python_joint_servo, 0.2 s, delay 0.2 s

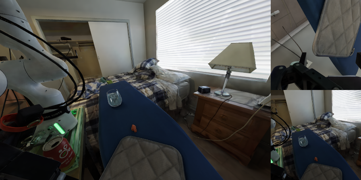R joints -87 -5 3 -157 92 143 -49, 129 -422 48, 63 -32 -70, 62 -33 71, 87. Camera 240 -562 289, 38 84 -38, 89 -45 -11
arm.servo_j([-1.522, -0.079, 0.044, -2.738, 1.597, 2.502, -0.849])
arm.gripper.move(0.087)

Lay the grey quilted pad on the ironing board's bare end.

arm.servo_j([-1.465, -0.151, 0.102, -2.867, 2.126, 2.582, -1.070])
arm.gripper.move(0.080)
